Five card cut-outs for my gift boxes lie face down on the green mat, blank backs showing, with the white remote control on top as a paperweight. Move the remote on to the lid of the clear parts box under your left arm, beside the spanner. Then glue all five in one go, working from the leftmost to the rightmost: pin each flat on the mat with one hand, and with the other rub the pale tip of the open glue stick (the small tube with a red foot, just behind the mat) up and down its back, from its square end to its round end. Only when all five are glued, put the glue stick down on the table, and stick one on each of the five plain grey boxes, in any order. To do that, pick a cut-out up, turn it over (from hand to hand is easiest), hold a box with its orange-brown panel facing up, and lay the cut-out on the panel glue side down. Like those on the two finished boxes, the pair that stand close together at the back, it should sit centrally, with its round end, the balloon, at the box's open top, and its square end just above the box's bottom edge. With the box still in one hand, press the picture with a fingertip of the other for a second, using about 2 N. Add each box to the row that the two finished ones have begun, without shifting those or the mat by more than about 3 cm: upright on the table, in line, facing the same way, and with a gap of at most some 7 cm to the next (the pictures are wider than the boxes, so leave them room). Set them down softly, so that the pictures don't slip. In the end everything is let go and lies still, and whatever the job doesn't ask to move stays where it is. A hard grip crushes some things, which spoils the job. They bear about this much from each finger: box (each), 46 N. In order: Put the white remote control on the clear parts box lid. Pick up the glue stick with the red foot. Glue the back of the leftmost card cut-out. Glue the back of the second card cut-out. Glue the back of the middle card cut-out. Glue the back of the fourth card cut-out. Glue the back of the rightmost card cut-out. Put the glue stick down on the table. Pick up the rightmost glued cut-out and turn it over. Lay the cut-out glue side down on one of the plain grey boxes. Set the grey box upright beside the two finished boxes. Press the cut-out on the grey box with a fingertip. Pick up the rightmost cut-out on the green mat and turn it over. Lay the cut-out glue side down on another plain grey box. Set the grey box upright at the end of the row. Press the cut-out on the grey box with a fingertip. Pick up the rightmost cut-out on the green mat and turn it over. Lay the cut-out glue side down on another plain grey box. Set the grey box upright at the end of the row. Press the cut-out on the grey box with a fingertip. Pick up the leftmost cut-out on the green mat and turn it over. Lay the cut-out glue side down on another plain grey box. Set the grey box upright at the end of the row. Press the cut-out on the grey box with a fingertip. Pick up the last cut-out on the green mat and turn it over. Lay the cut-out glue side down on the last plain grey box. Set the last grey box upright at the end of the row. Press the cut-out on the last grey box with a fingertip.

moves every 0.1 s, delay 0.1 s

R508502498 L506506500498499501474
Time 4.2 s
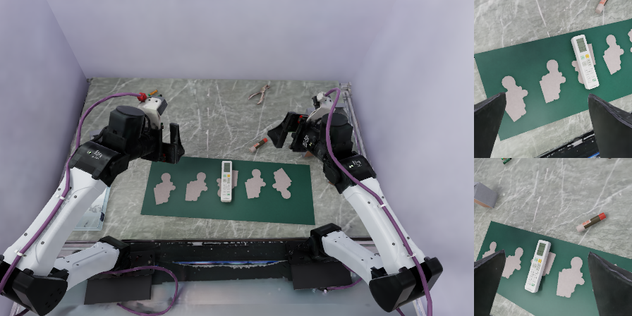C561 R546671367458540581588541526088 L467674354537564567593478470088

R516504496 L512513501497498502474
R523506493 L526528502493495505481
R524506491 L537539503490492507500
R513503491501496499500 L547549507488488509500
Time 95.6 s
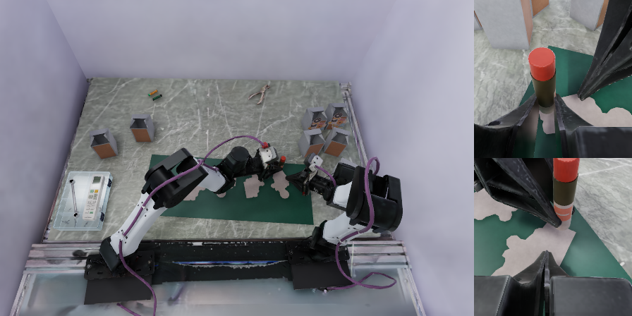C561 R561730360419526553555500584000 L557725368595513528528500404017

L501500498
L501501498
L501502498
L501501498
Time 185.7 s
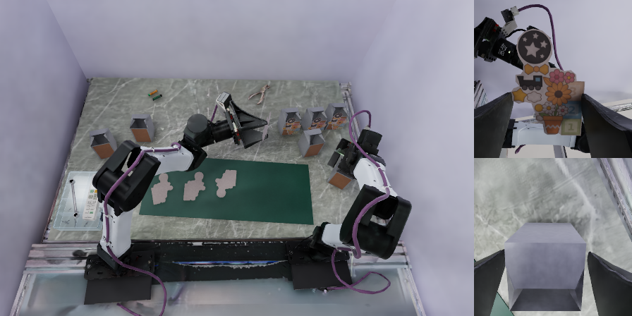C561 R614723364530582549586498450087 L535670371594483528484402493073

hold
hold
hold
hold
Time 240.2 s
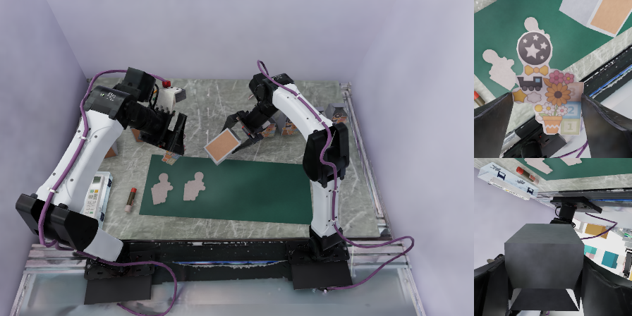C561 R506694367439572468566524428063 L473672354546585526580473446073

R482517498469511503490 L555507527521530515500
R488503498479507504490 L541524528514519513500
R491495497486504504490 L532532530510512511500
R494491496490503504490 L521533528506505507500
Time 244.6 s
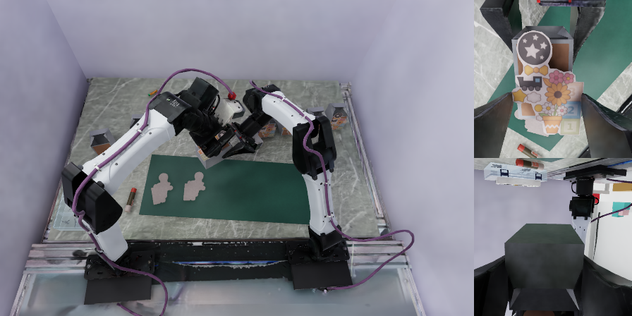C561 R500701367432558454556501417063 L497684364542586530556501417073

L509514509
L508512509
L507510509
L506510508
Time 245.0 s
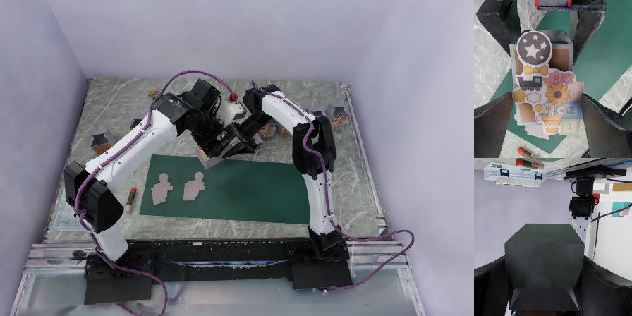C561 R500701367432558454556501417063 L498685364542586529555501417073

L506510508
L506510508
L505509506
L503505504
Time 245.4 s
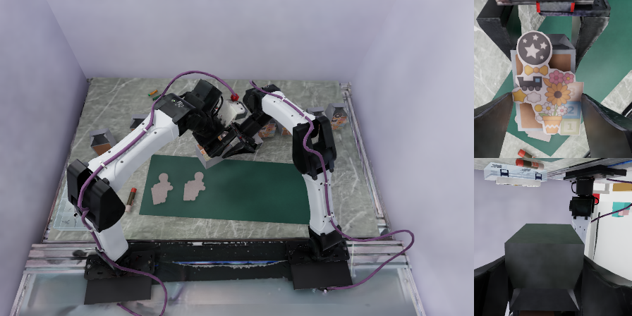C561 R500701367432558454556501417063 L499687365542586529555502417073

L501500502
hold
hold
hold
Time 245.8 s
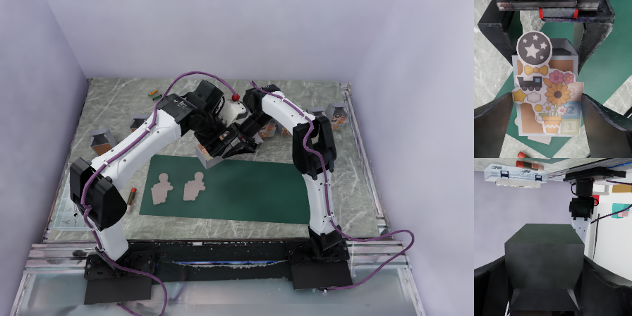C561 R500701367433558455556501417063 L499687366542586530556502417073

hold
L500500499500500500515
L500500499500500500515
L500500500500500500512
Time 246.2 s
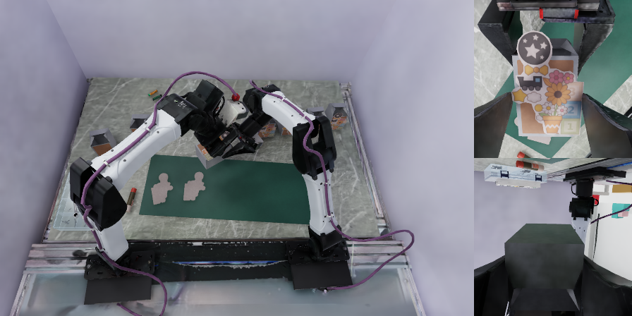C561 R500701367433558455556501417063 L499687366542586530556502417080

hold
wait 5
L500495500
L501490500
L504483502
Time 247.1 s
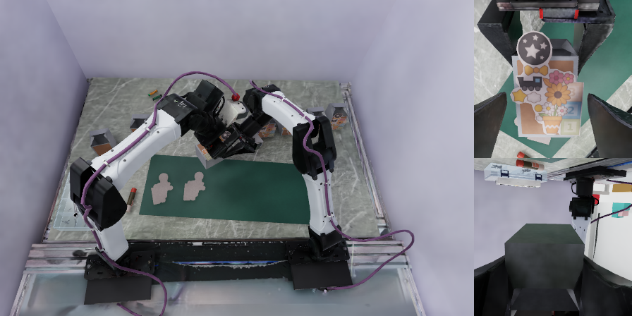C561 R500701367432558454556501417063 L499688366542586530556502417086

L507475503
L508474503
L506479501
L501489498498500501460
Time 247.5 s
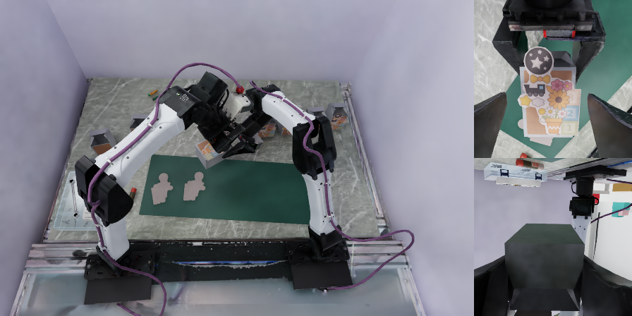C561 R500701367432558454556501417063 L503682369543584532556503417086

L498495496498499502460
L496497495498499502460
L497496497499499501460
L498495498499500500460
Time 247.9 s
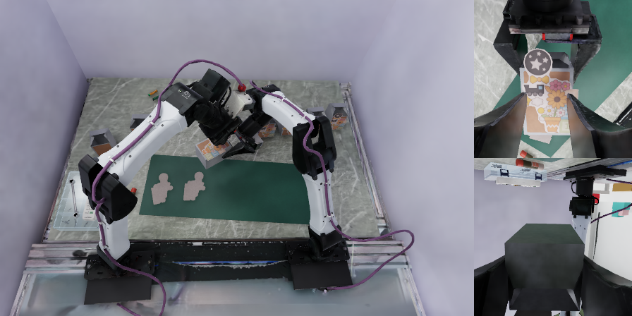C561 R500701367432558454556501417063 L503681368542585531556502417036

L498495499500500500471
L499495499500500500493
L499497499
L499498499
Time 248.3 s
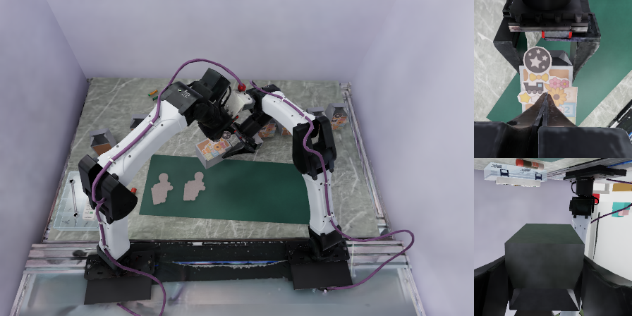C561 R500701367432558454556501417063 L503680368542586530556502417000

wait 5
L500502500
L500505501
L500508501
L500511500
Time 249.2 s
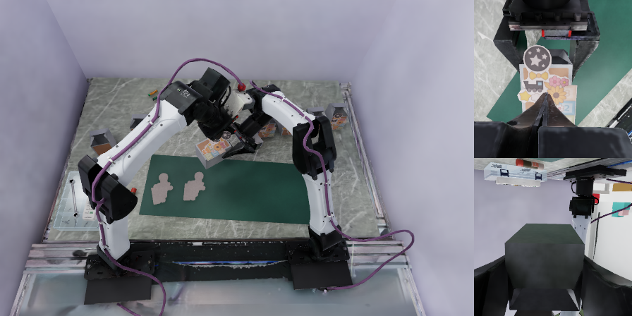C561 R500701367432558454556501417063 L503680368541586530556502417000

L501511501
L501507502
L502503503503500498500
L502500502503500497500
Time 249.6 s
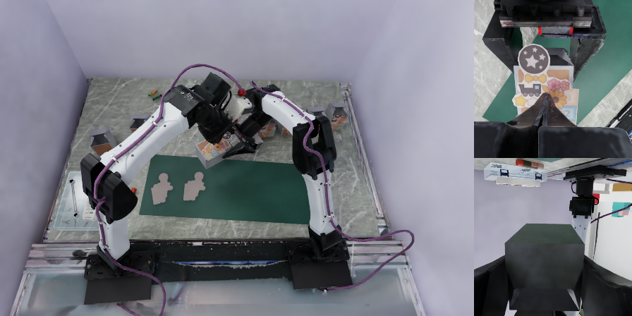C561 R500701367432558454556501417063 L502685367540587528556501417000

L501497502503500497500
L501494501503500497500
L500492501503500497500
L500493501503500498500
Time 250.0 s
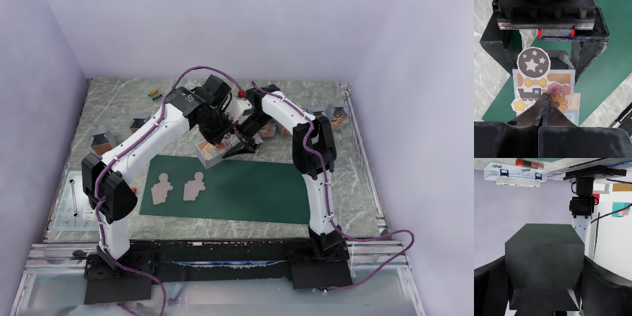C561 R500701367432558454556501417063 L503686368540587528556501417000

L500493500503500498500
L500493500503500498500
L500493500
L500495501
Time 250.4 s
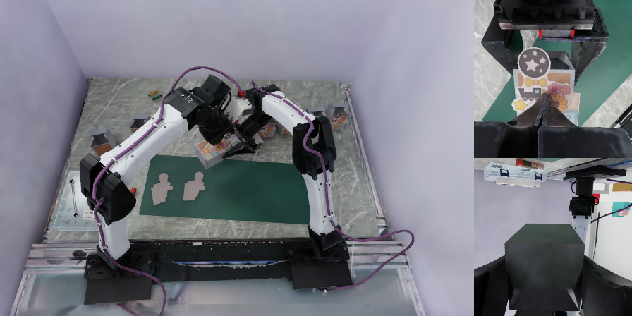C561 R500701367432558454556501417063 L503685368541586530556502417000

hold
hold
L500503500
L499502500
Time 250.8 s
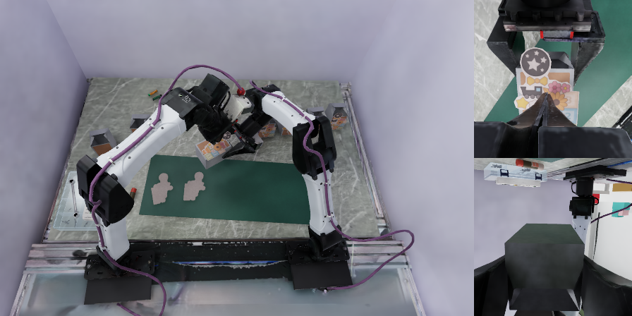C561 R500701367432558454556501417063 L503684368542585531556502417000

L499502500
L499502500
L500502500
L499502500
L500502500
L500502500
L500502500
L500502500
L500502500
L500502500
L500502500
L500502500
L500504500
L500505500
L500507500
L500509500
L501508501
L502506502
L502505503
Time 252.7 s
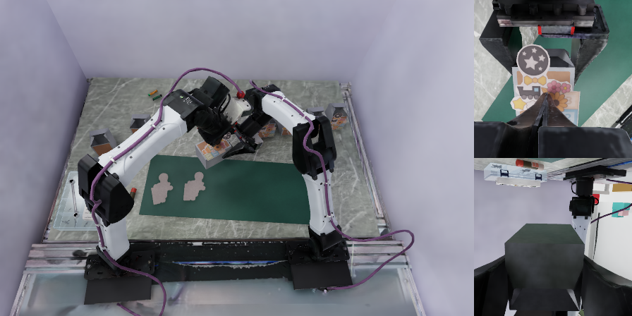C561 R500701367432558454556501417063 L502686367541586530556502417000

L500500500500500500500
L500500500
R499498499
R499498499
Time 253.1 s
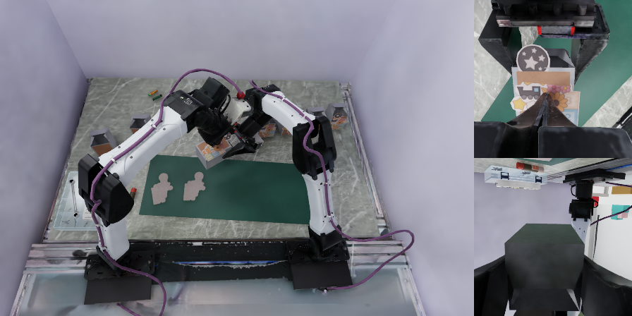C561 R500701367433559455557501418063 L502687367541586530556502417000

R499498499
R499498499
R499498499
R499498499
R499498499
R499498499
R499498499
R499498499 L500492501
L501484501
L502478501
R502505501501500497490 L501478501500500499500
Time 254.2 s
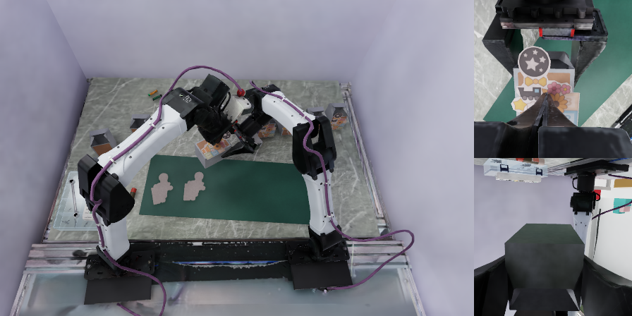C561 R499699367431555454556501417063 L503683368541586530556502417000

R503507501502500496490 L499487499
R503507502502500496490 L498495497
R501508500507497495490 L497497496
R499508498512495493490 L496494496
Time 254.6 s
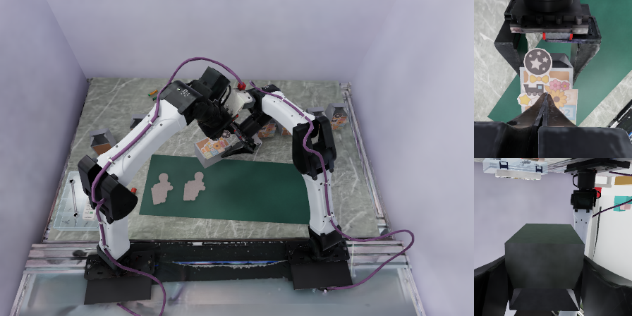C561 R499699366430555453556501417063 L503679368541586531556502417000

R494509497522489490490 L492487495
R490508498532484489490 L488482493499499500500
R490509505542479487490 L479489489498497501540
R493512511548476486490 L471497485497494502540
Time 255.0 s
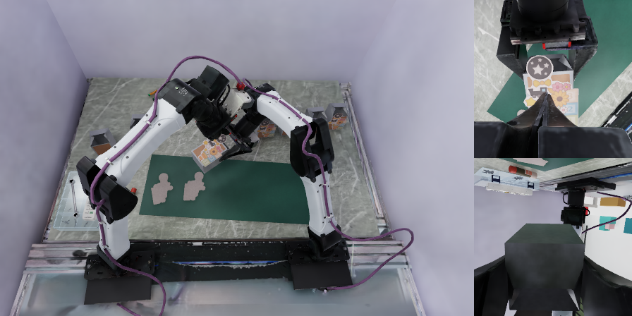C561 R497701364440567456564508424063 L501677366540587530557502418003

R499515523551475483490 L458518482494489504540
R504517532553475482490 L451531479493485505540
R510517544554475480490 L449542482493482505540
R514517551554474479490 L451550487493480506530
